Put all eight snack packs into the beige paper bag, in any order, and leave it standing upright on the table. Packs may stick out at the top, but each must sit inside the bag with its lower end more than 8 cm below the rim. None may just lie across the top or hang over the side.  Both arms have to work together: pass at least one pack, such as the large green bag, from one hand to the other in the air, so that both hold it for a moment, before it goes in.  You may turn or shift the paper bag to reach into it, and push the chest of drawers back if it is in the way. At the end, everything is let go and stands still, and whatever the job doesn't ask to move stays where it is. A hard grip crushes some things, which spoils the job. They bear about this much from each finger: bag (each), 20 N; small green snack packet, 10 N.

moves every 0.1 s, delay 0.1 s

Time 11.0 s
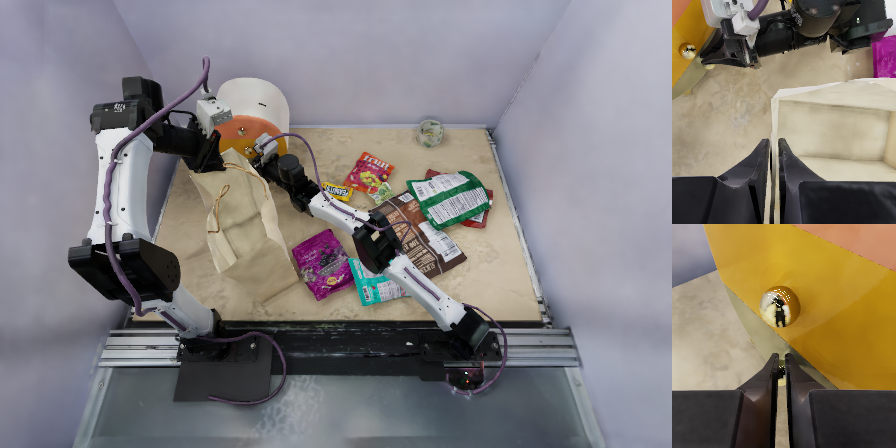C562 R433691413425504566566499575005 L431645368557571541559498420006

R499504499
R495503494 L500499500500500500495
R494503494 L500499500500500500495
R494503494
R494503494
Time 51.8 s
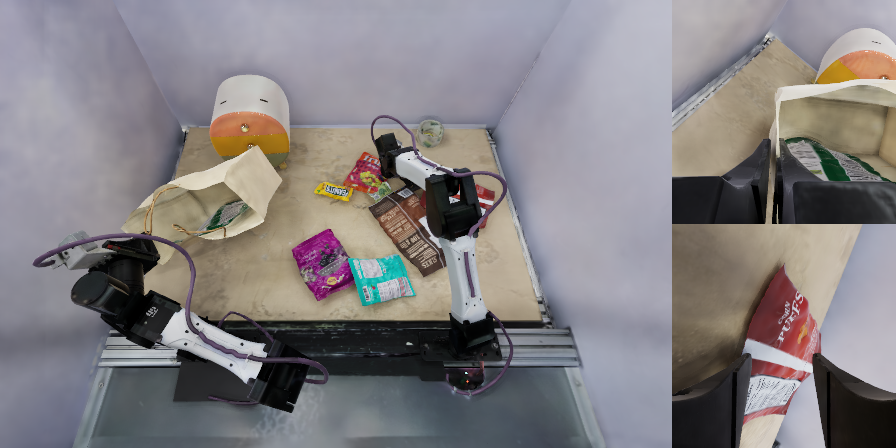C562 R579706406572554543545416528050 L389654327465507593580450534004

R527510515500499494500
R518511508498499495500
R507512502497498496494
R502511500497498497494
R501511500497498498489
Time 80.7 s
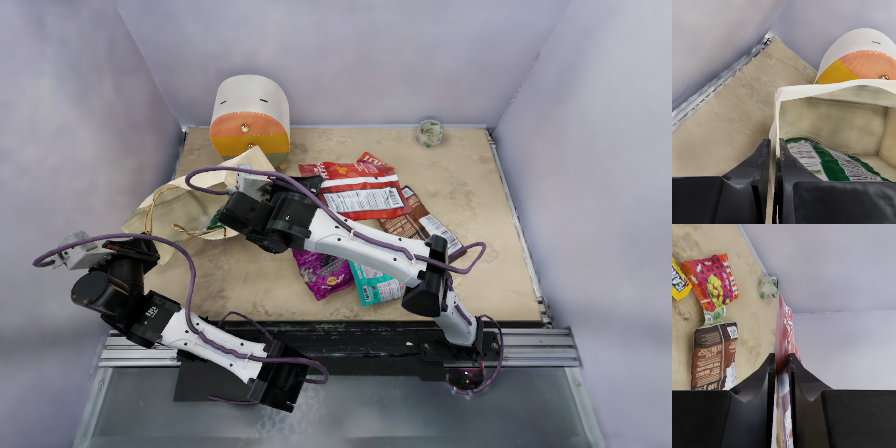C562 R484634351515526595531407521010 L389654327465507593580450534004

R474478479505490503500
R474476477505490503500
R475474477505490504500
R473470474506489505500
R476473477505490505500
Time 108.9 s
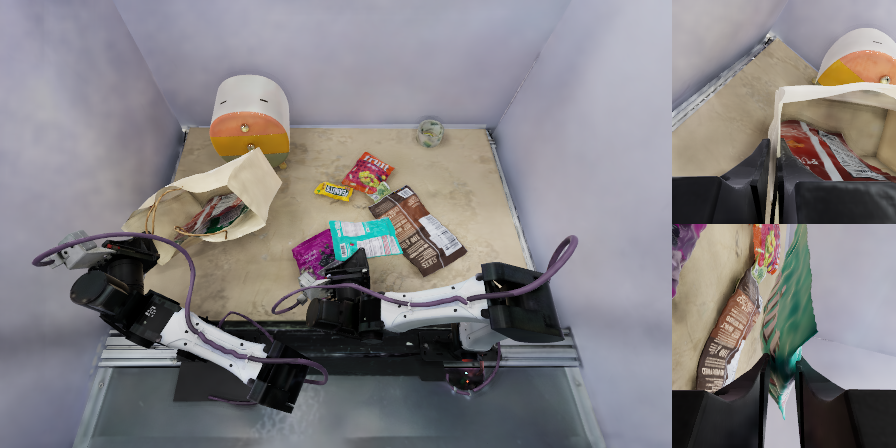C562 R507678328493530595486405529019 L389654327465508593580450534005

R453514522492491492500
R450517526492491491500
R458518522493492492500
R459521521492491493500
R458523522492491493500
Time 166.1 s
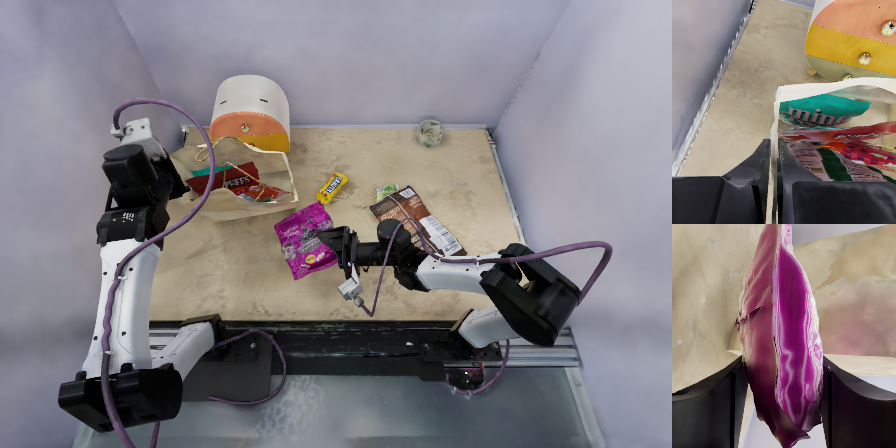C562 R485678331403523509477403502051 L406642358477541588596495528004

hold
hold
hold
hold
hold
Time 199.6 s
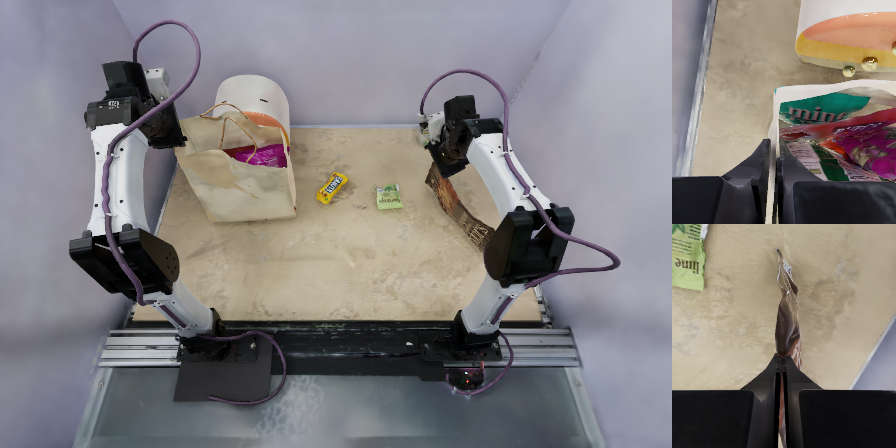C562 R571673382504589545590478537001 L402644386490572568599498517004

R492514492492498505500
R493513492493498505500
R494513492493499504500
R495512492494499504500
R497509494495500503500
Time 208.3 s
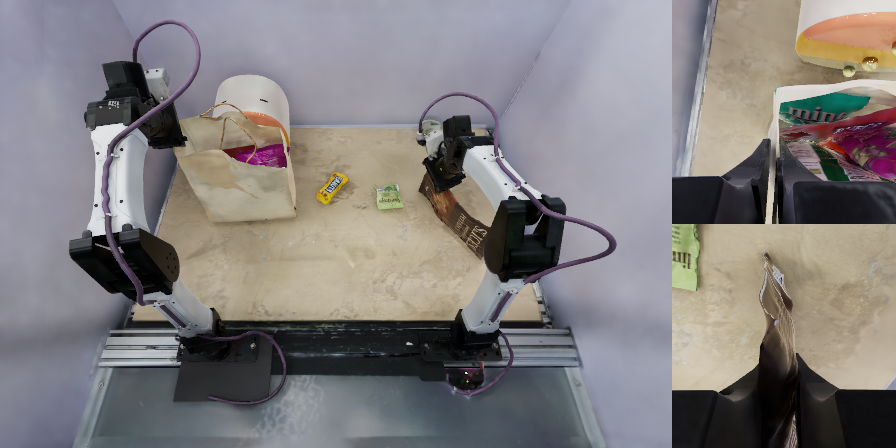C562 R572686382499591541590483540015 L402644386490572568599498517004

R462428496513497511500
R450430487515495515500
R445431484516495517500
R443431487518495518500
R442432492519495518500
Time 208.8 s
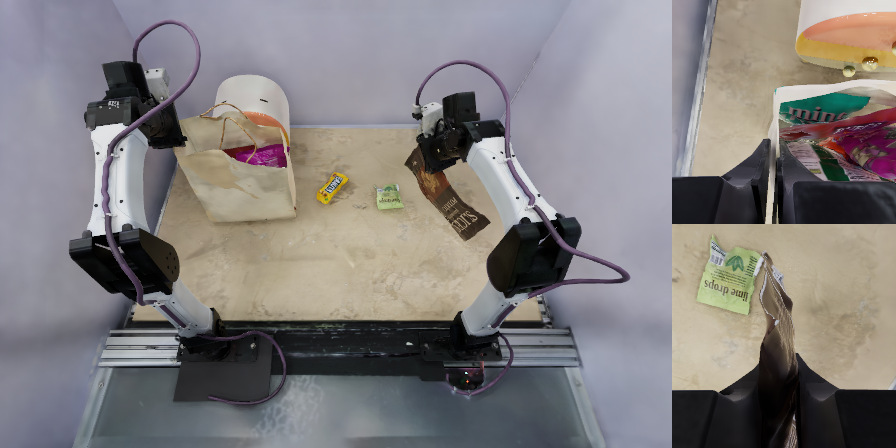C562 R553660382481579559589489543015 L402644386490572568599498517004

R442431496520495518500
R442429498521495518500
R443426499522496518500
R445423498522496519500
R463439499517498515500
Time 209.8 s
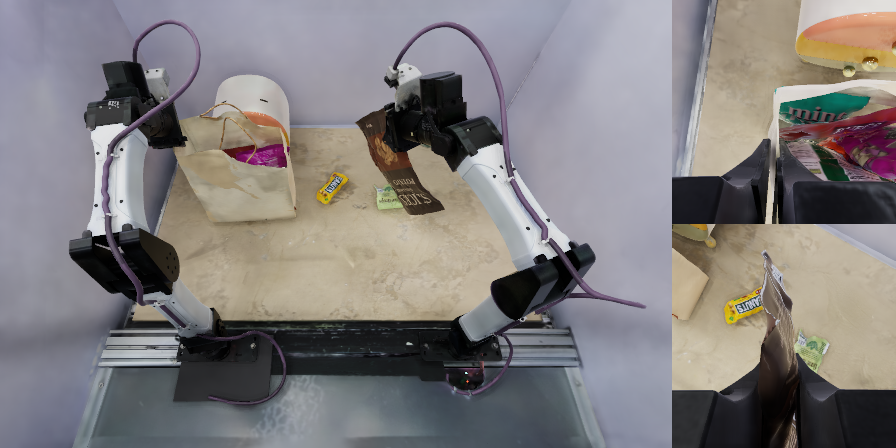C562 R526635382459555573586497551015 L402644386490572568599498517004

R501483499505502503500
R501485499505502502500
R502490500503501501500
R501497501
R501503502
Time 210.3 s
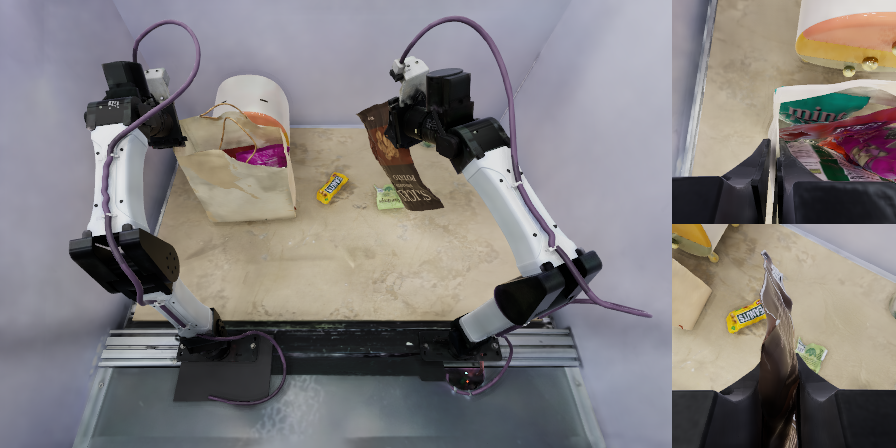C562 R527629381458549576587497549015 L402644386490572568599498517004

R499506501
R499506501
R500506502
R500505502
R500505502
R499506501
R499507501
R499507500
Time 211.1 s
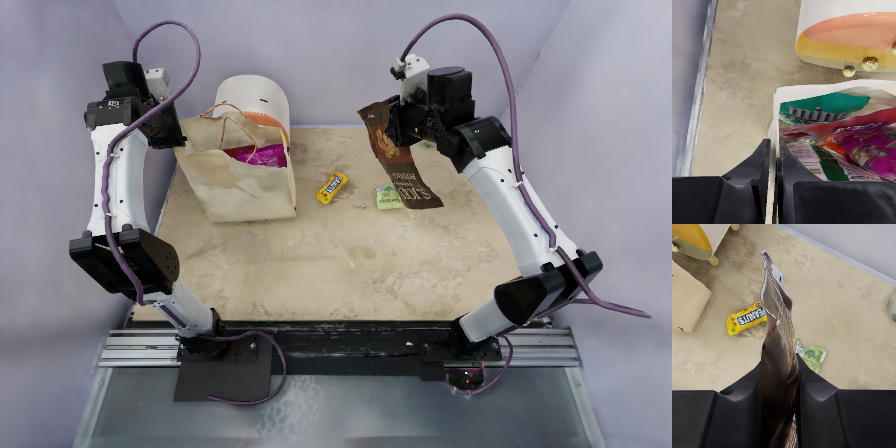C562 R527629382459549577587497549015 L402644386490572568599498517004

R500506500
R500504499
R501502498
R500502498
hold
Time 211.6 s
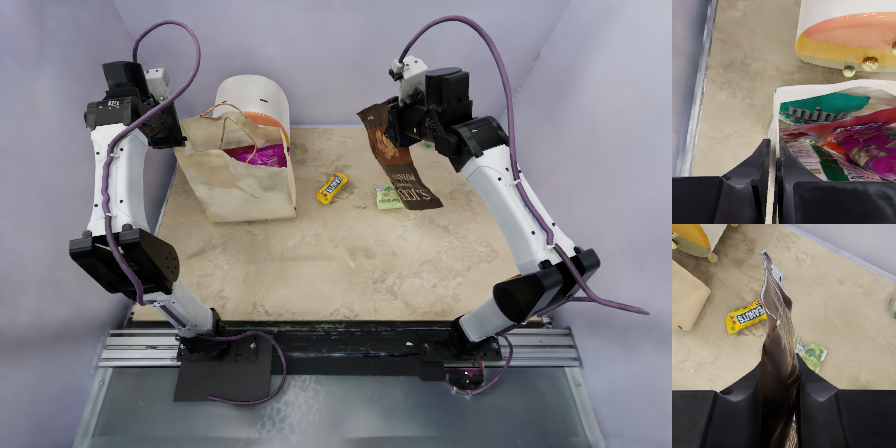C562 R527630382459550576587497549015 L402644386490572568599498517004

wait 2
R483482498505499504500
R467463497511497509500
R452444496516496513500
R443430497520495517500
R443424499522496519500
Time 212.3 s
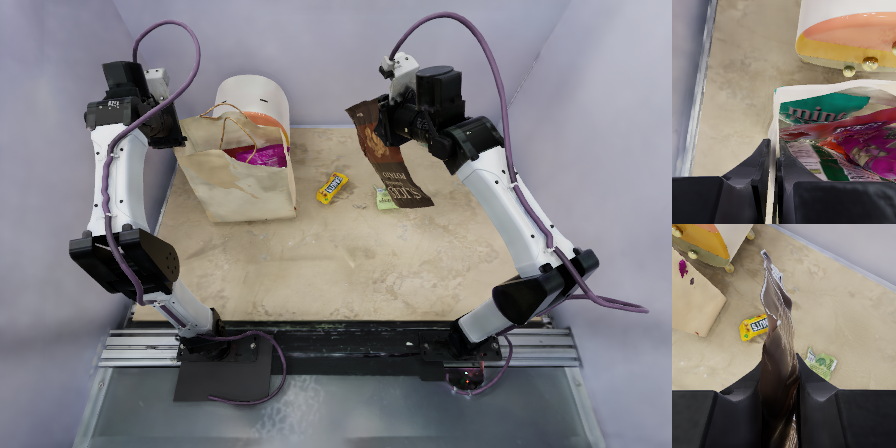C562 R515621379451541577584498554015 L402644386490572568599498517004

R446426501523497520500
R447428501522498520500
R447428500522497521500
R447424499523497523500
R448422497524496524500
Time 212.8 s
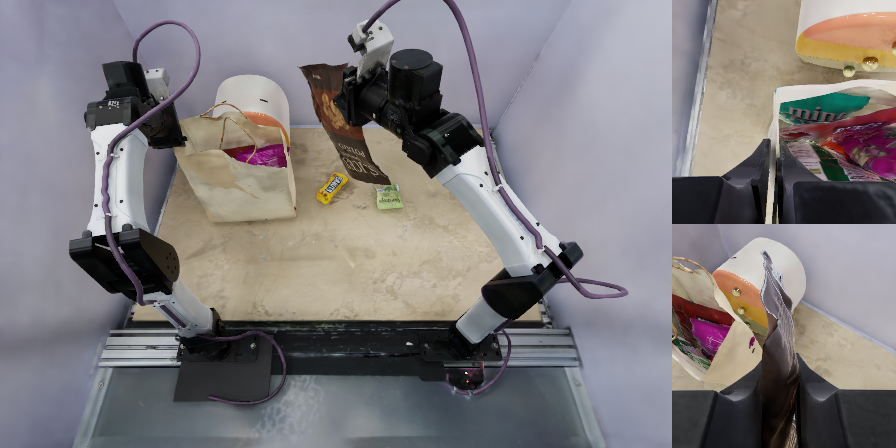C562 R493599378440512579579500561015 L402644386490572568599498517004

R451421495525496524500
R452420493526495525500
R456423490526495525500
R459426487526495525500
R471441488522497522500
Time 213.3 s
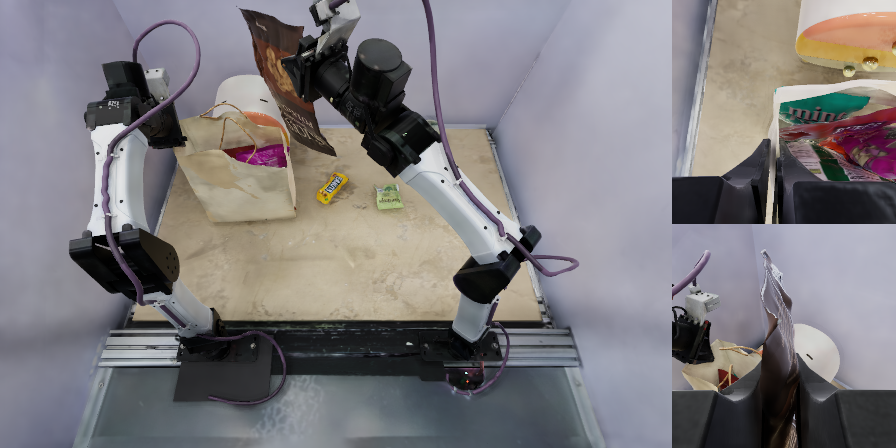C562 R472577376434478572573502568015 L402644386490572568599498517004

R482454490518498518500
R492466492514500514500
R497470494512501512500
R498473493511501510500
R496476492510500509500
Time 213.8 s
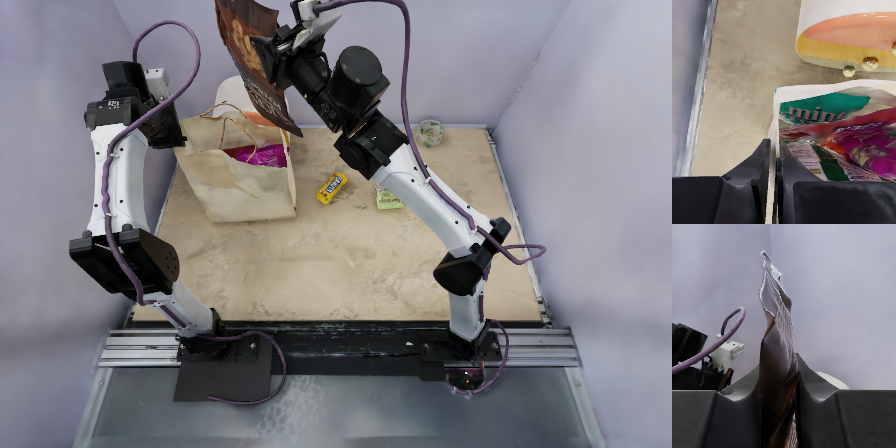C562 R465569374437460566571503570015 L402644386490572568599498517004

R495478492509499509500
R496480493509499508500
R498483494507500507500
R500485494506500505500
R501485493505500504500
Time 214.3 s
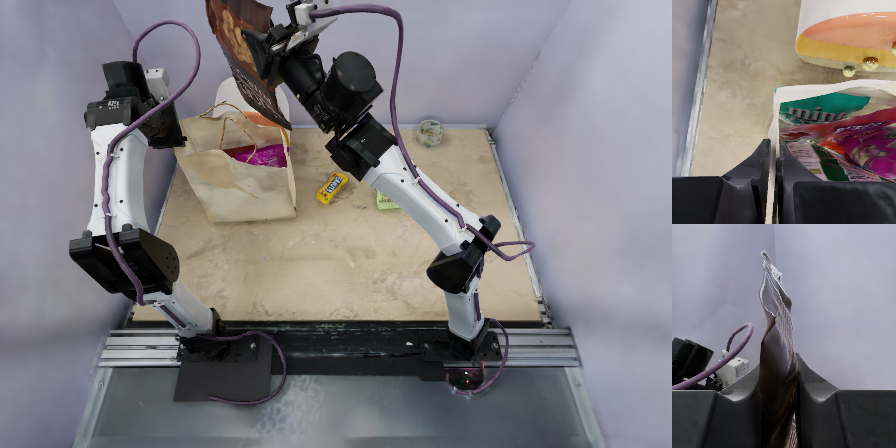C562 R462567374438454563570503571015 L402644386490572568599498517004

R502486493505500504500
R502487494504500504500
R501488494504500503500
R501491495503500502500
R501494497
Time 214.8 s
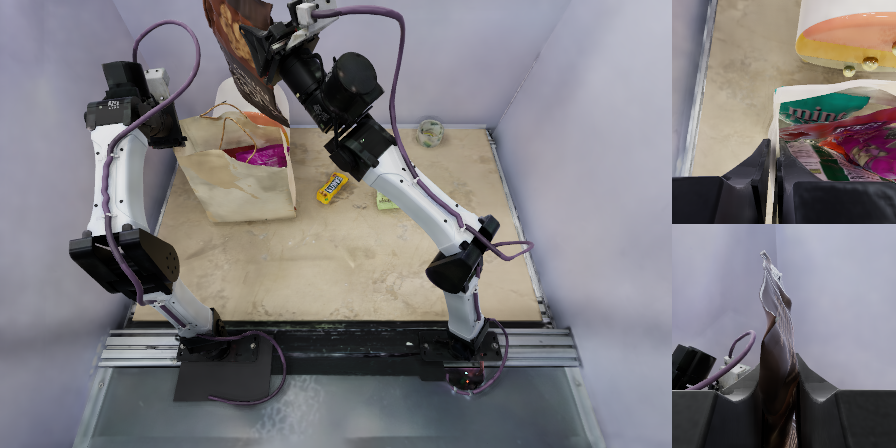C562 R463564373439450562570503571015 L402644386490572568599498517004

R501497499
hold
hold
hold
R499502501
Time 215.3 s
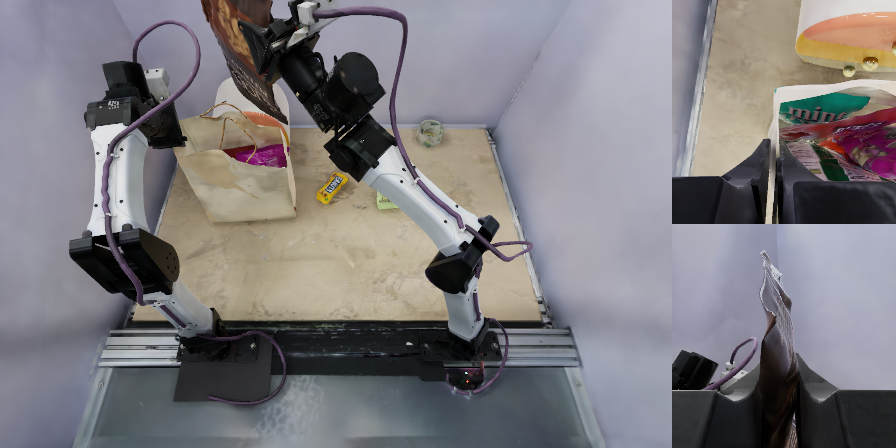C562 R463562372440449561570502571015 L402644386490572568599498517004

R499502501
R499502501
R499502501
R499502501
R500502501
R499503501
R500502501
R500502501
R500502501
R500502501
R500502501
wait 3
R499513506495499502500
R499524512490497503500
R498536518487495505500
R499537518486493507500
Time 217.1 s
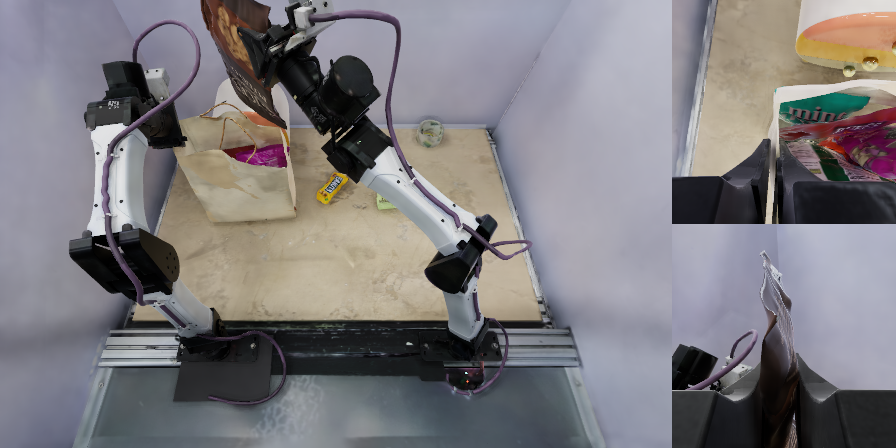C562 R460571375438455564569506572015 L402644386490572568599498517004

R506528515489493512500
R509518509491491517500
R506522505492488518500
R501531506492486517500 L501498502
R495540506492482515500 L502498503
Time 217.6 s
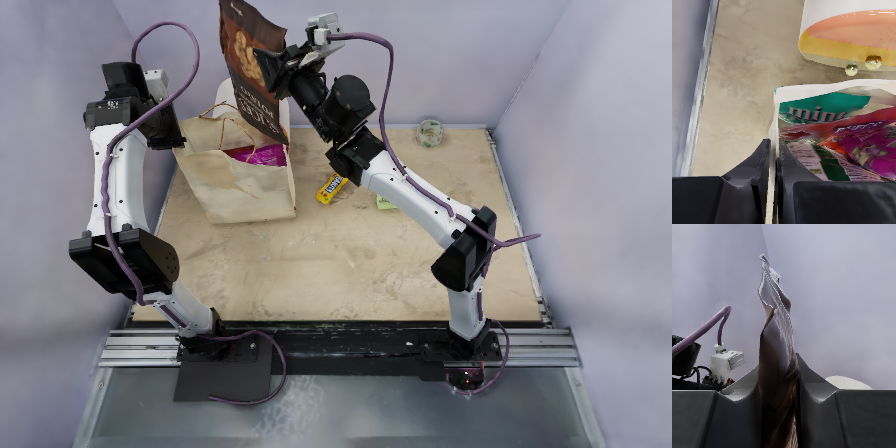C562 R465581384444451567565524572015 L401644385489573567598498518004

R489549506491478512500 L502498503
R484555504491475509500 L504497504502503500500
R478559503491475506500 L504496505502503500500
R472562502491475503500 L504496505502503500500
R467561500491478498500 L504496505502503500500
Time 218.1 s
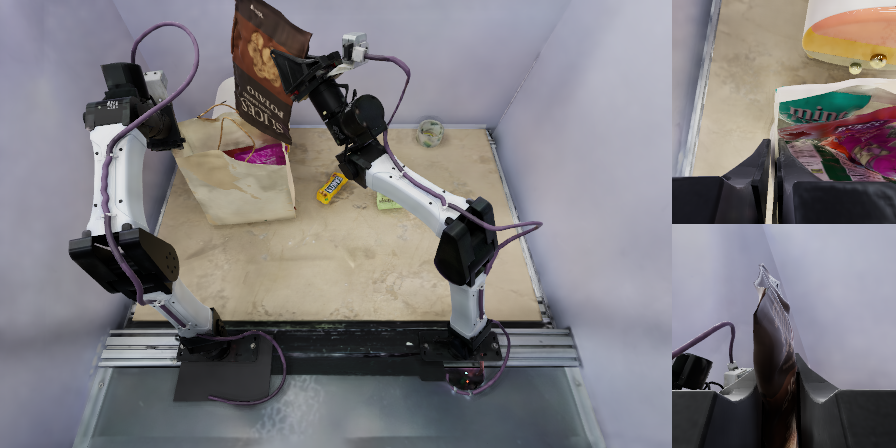C562 R472583387448438558550533580016 L401645384488574566598498519004

R464565500489478495500 L504496504502503500500
R462565500488481492500 L504496504502503500500
R461565500487482490500 L504496504502502500500
R460565501486484488500 L504496504
R460565501486484487500 L504496504
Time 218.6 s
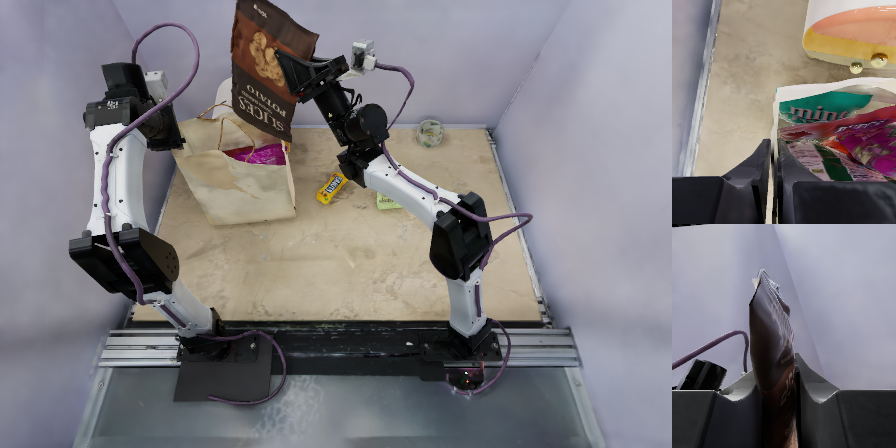C562 R473583387449432552543532584016 L401645384489574566598499518004

R460565502485485487500 L504496504
R459566502485485487500 L504496504
R460564503485486486500 L503496504
R460564504485486486500 L503496503
R459564504485486485500 L503496503
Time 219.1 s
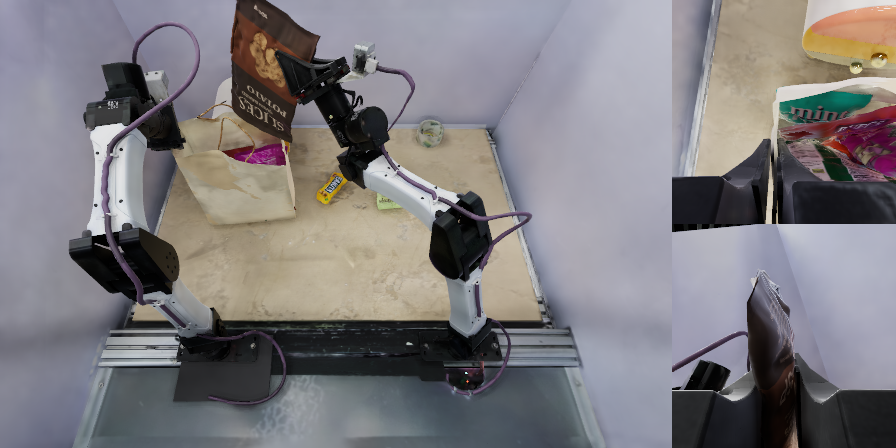C562 R473583386450430551541532585016 L401645385489574566598499518004

R459564504485486485500 L503496503
R459563504485486485500 L503497503
R459564504485486485500 L503497503
R459564504485486485500 L502497502
R500500500500500500500 L502497502
L502497502
R498502500 L502497502
R495505500
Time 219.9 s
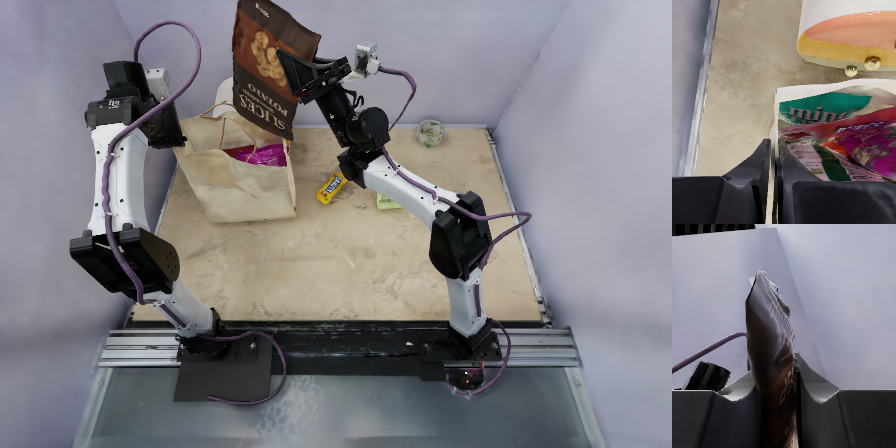C562 R475582386451428550542531585016 L402644386490572569599499515004

R493507500497498498500 L497502497
R493507501497498498500 L496502497
R493507501497498498500 L497502497
R493507501497498498500 L497502497
R493506500498498498500 L497502497
R495496499498498498500 L497502497
R496487498498498498500 L497502497
R494480495498500496500 L497502497
R493474491499502496500 L497502497
R489472485500506493500 L497502497
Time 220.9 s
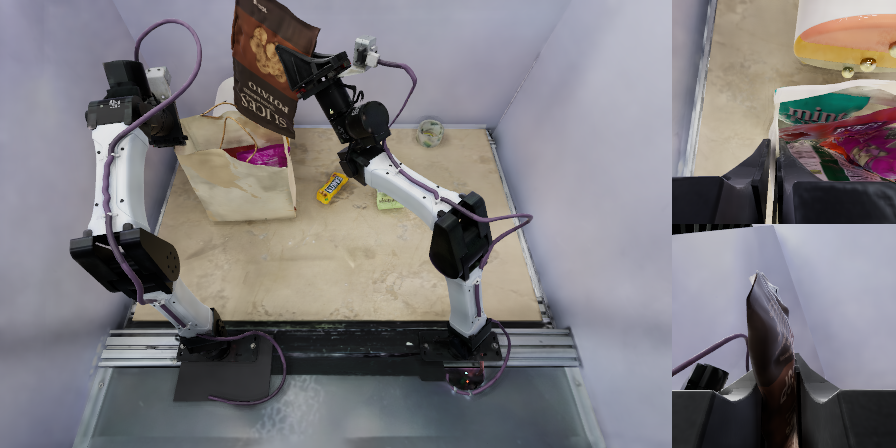C562 R473580387449432553543533584016 L403644386491572569599498515004

R487470479501510491500 L497502497
R486469475501513489500 L497502497
R487467473501514488500 L498502498
R489466473501515488500 L498501498
R491465474502515488500 L498501498
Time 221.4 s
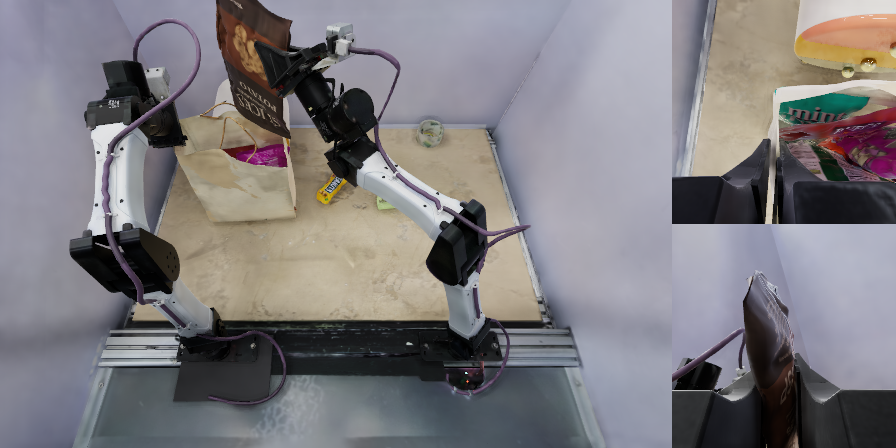C562 R463576382446442561559526577016 L402644386491572569599497516004

R494464475502516489500 L498501498
R495464477502517490500 L498501498
R505469488504516494500 L498502498
R520473503505515499500 L496502498
R526475507505511503500 L496502497
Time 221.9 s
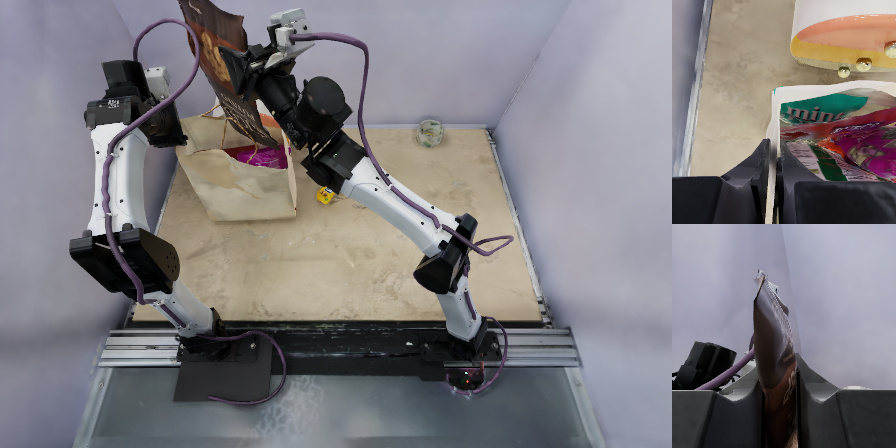C562 R452574372441454567568516571016 L403643386492572569599496515005

R528470506507509506500 L496502497
R529465504508509509500 L496502497
R530461503509508510500 L496502498
R529461502509508510500 L496502498
R526462499509506510500 L496502498
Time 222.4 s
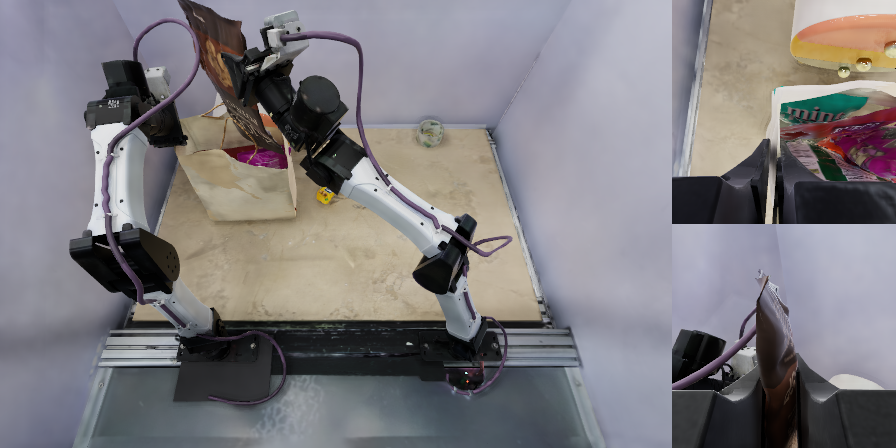C562 R453574374443456569572514568016 L403643386492572569599496515005

R521469498508504509500 L496502498
R515478498506502507500 L496502498
R510484497504500505500 L497502499
R505489496502499503500 L497501499
R502494495 L498501500
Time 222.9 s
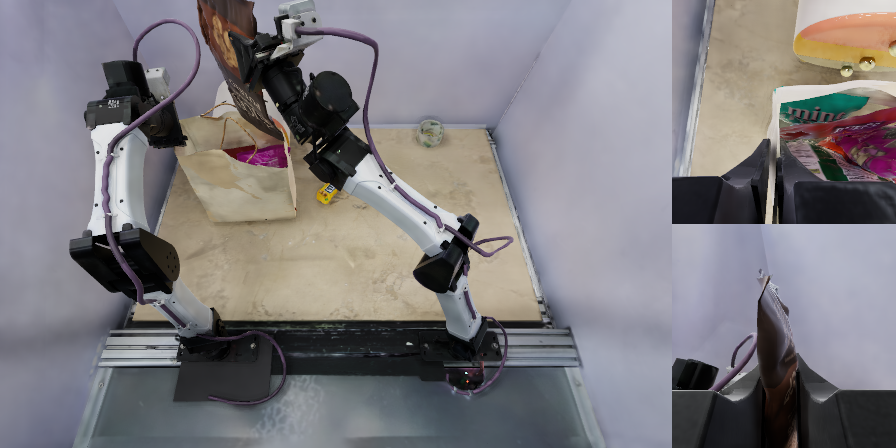C562 R458567374449448569573515566016 L403644386491573568599497516005

R501496496
R501496496
R501497497
R502497497
R502497497
R501497497
R501498498
hold
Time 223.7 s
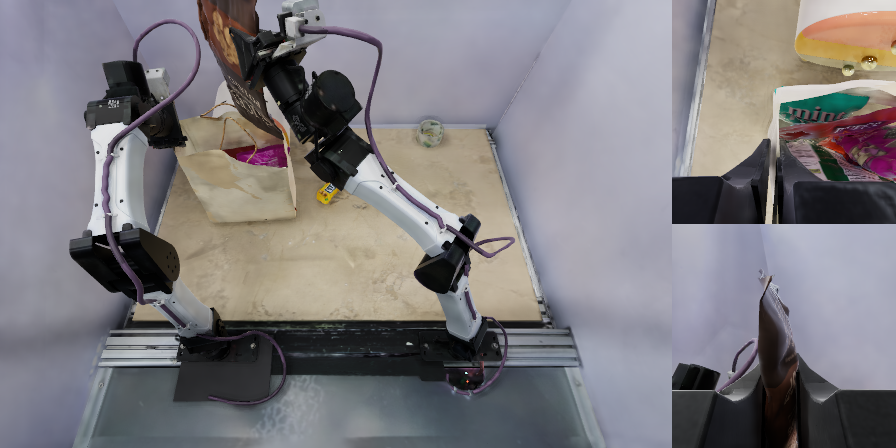C562 R459566374450447568573515566016 L402644385491573568599497517004

R498503500
R497504500
R498504501
R498503501
R498503501
R498502500
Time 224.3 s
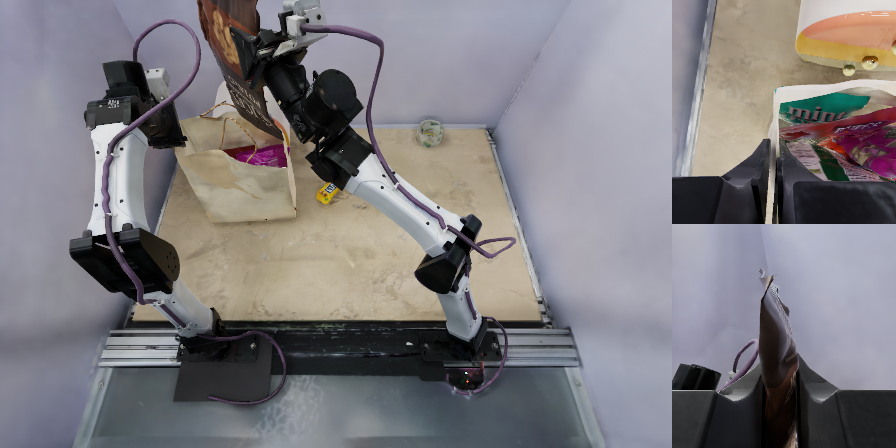C562 R459566374449448568573516566015 L402644385490573568599498517004

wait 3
R500503503
R501504505
R501506507500498500500
R502507509
R502509511
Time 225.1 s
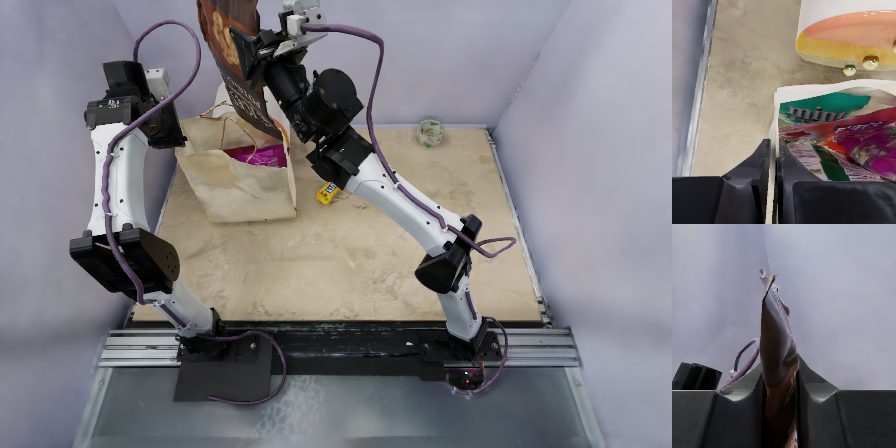C562 R460567375448448568572516567015 L402644385490573568599498516004

R501511510500498500500
R500510509
R500509508500498500500
R501507507500498501500
R500508507499498501500
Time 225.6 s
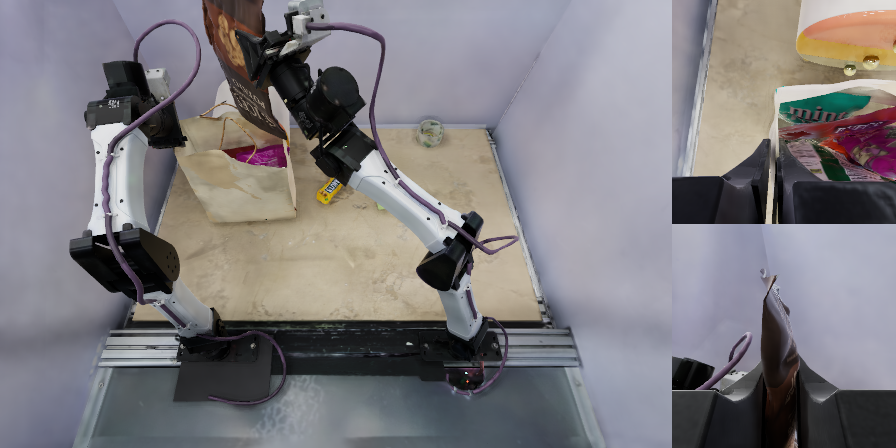C562 R460569378447449567571516568015 L402644385490573568599498516004

R499511508
R500511508498499501500
R500512509498499501500
R500512509498499502500
R501511509498499502500
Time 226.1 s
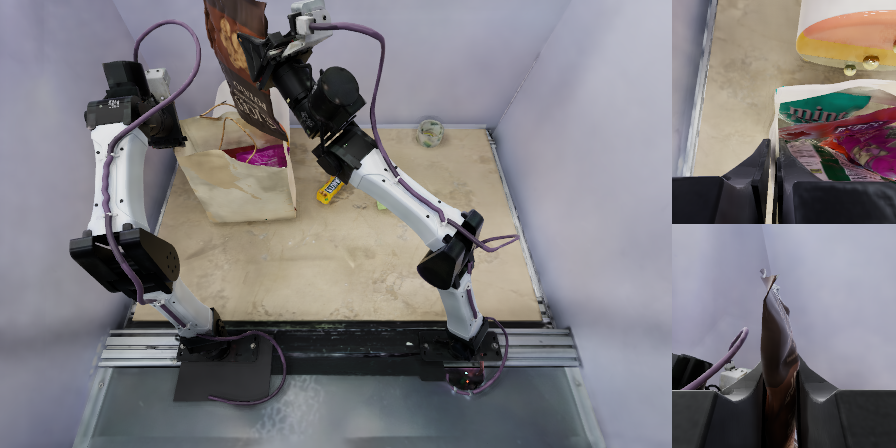C562 R460572380445451568570518569015 L402644385490573568599498516004

R501511509498499502500
R501510508498499503500
R501510508498499503500
R501511508498499504500
R502511508499499504500
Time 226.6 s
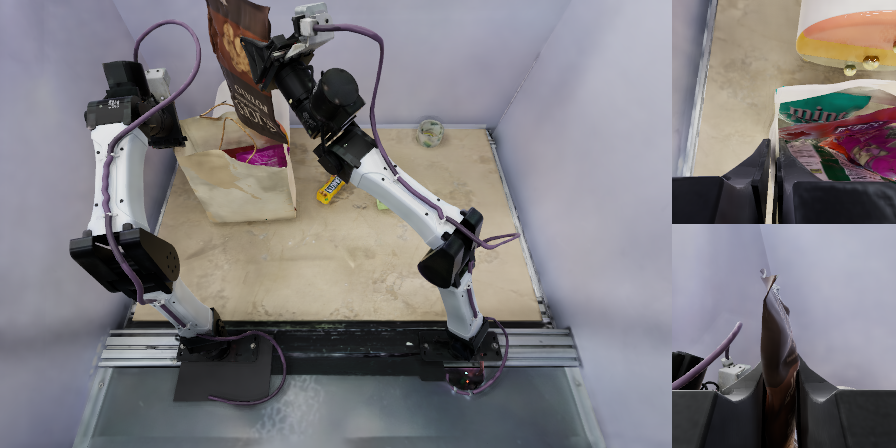C562 R460575382445452569568522570015 L402644386490573568599498516004

R502511508499500504500
R503510507499501505500
R505507506499501506500
R505507506499501507500
R506507506499502507500
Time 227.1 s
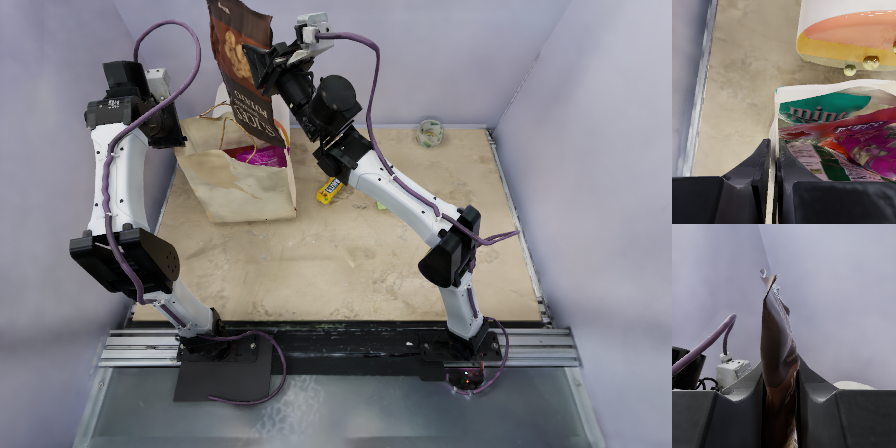C562 R459580384445453569567525570015 L402644386490573568599498516004

R508506506500502508500
R509506506500502508500
R509505506500503509500
R510505506499502509500
R510505505499502509500
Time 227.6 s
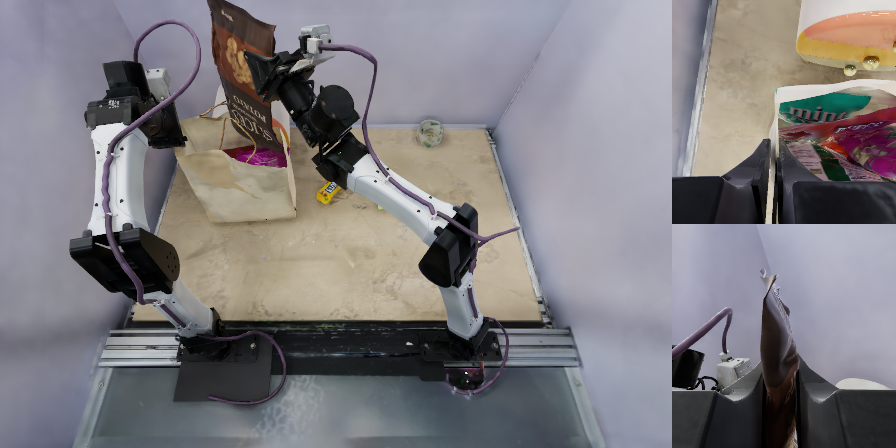C562 R459583385448450569565530570015 L402644386490573568599498516004

R509507504499501509500
R508507504499501509500
R507509504499500509500
R507510504499500509500
R506511504499499509500
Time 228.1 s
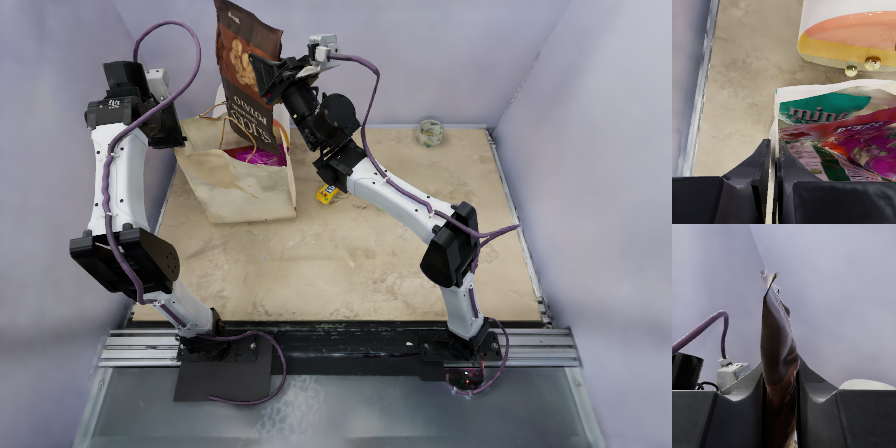C562 R461585386452448570563536569015 L402644385489573568599498517004

R506511503499499508500
R504512503499498507500
R503513503499497506500
R503513503499496506500
R502513503499495505500
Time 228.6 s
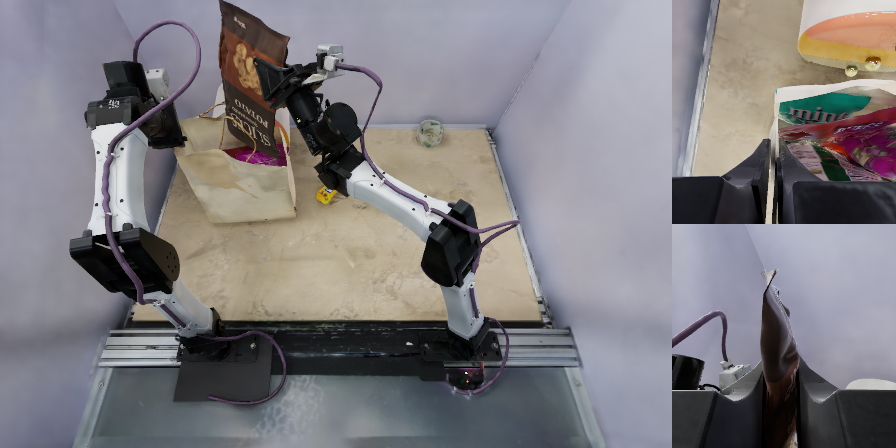C562 R463588387454445570559540570015 L402644385489573568598498517004

R501515502499493504500
R500515502500493503500
R499516501500492503500
R500514501500493503500
R500514501500493503500
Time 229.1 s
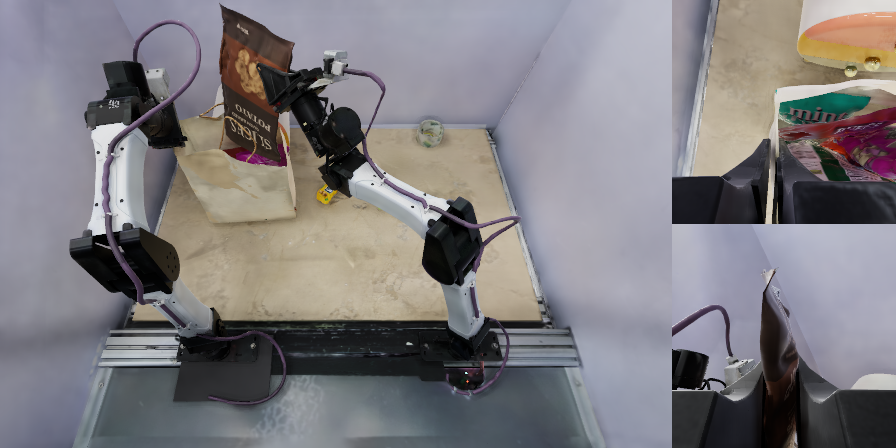C562 R463591387451444567552543574015 L402644386490573568599498517004

R499515502500493503500
R499516503501493503500
R499517504501493503500
R498521506500493503500
R496526508499494502500
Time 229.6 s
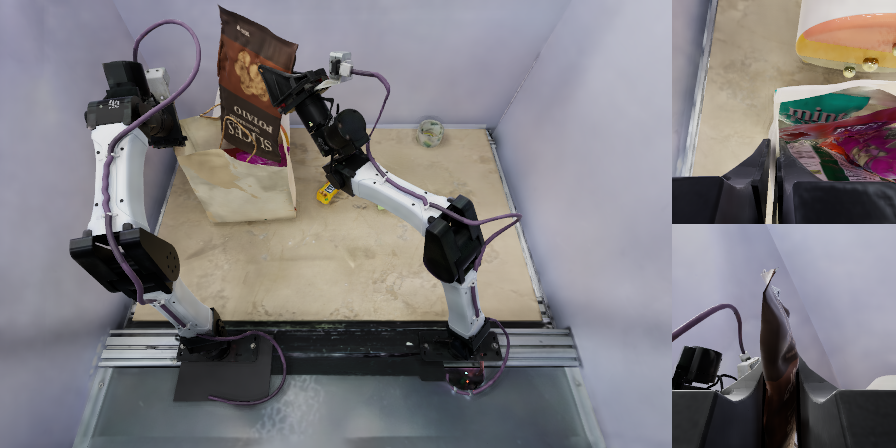C562 R464590386448441561543544579015 L402644386490572568599498517004

R494531509498494501500
R492535511498494500500
R490539513497494500500
R490542515497494500500
R490544515496494500500
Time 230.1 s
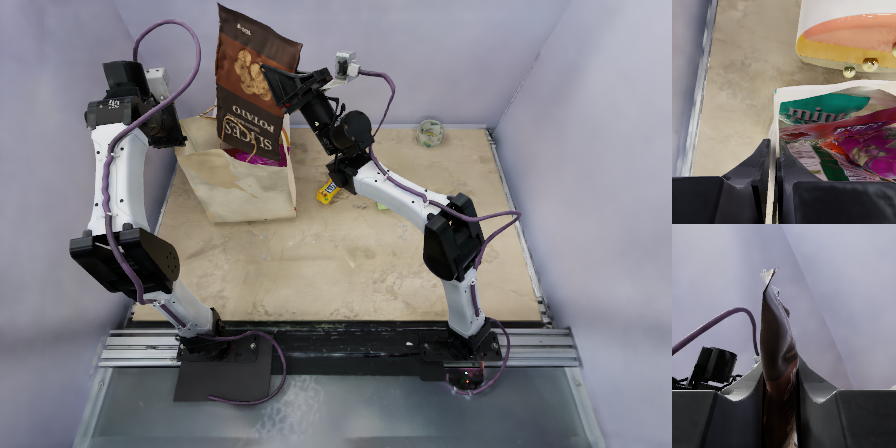C562 R465591386446437556535543583015 L402644386490572568599498517004

R490543515497495500500
R491538513497497499500
R492534512497498499500
R494531512496499498500
R495529511497500499500
